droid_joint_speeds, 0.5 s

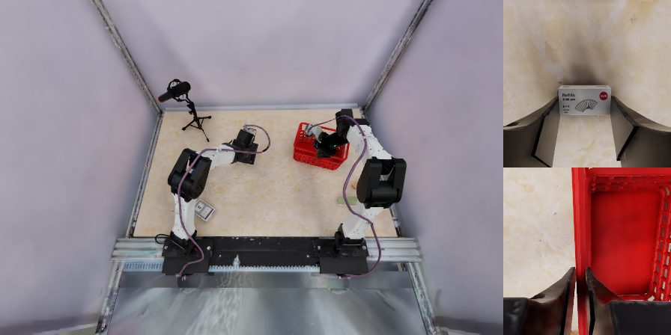R joints 0 103 83 -57 -31 -67, 377 -248 123, 20 52 -83, 94 -34 1, 12. L joints -30 118 76 -11 -7 -11, 425 75 19, 56 -18 -81, -30 -95 1, 54. Camera -159 18 973, 49 3 -87, 0 -100 -3

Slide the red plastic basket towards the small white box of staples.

[0.40, -0.47, -0.52, 0.39, 0.33, 0.85, 0.87, 0.01, -0.15, 0.13, -0.28, 0.00, 0.01, 0.42]
